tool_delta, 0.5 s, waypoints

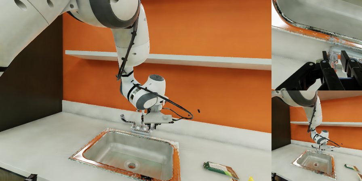R 123 320 753, 8 88 47, -100 9 0, 28. Camera 521, 1 14 99, 100 -7 0

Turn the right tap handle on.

R504505496499501499499
